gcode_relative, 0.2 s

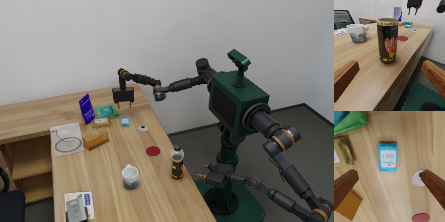R 531 -542 138, -1 -5 -100, -97 25 0, 72. L 306 203 124, 56 -79 -25, -82 -58 1, 72. Base. Head 0 28. Camera 921 1211 1314, -31 -76 -56, -93 38 0

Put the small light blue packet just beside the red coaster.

M100 (base) 6.2 3.1 0.0
